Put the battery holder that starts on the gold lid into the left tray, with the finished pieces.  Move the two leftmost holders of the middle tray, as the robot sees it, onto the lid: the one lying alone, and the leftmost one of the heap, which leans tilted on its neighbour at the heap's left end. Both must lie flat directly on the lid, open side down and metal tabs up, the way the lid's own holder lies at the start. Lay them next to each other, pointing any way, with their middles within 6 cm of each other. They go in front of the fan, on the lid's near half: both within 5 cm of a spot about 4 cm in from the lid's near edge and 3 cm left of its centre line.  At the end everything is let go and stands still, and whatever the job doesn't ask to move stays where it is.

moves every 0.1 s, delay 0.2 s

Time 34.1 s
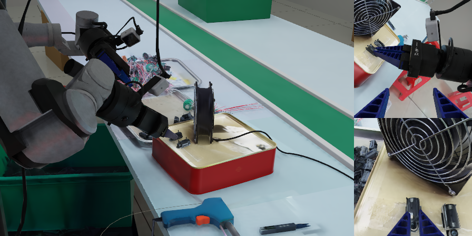C524 R500635528566556551561500421011e450583429 L469607552551516415450425456052e377581587

R500501500500500500520
R500500500500500500516
hold
hold
hold
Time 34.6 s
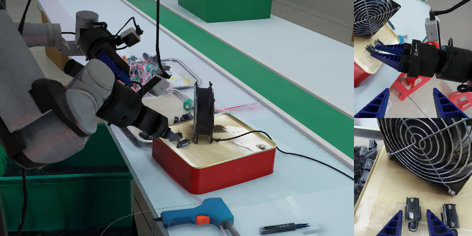C524 R500635527566556550561500421030e450583428 L469607552551516415450425456052e377581587

hold
R497494498
R495489496
R490482490
R487478486
R482478482
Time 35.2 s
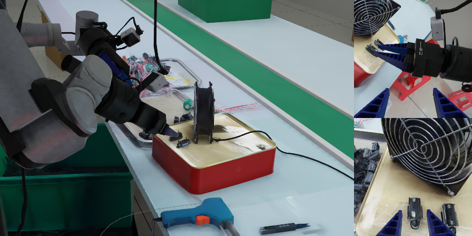C524 R498630526566556551561500421030e450582426 L469607552551516415450425456052e377581587

R480480478
R483486482
R488490488e490501488
R494496493e492502493
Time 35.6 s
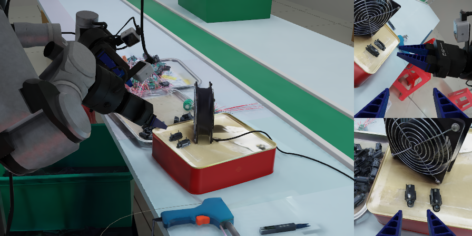C524 R490622519566556551561500421030e448582420 L469607552551516415450425456052e377581587

R499499496
R502500498
R502500498
R502501498
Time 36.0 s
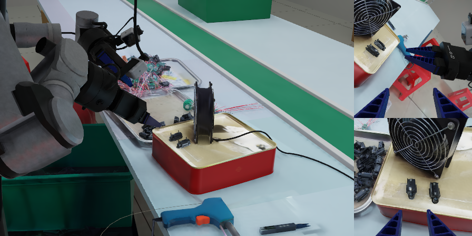C524 R489621517565556551561500421030e447582418 L469607552551516415450425456052e377581587

R501501498
R501501498
hold
hold
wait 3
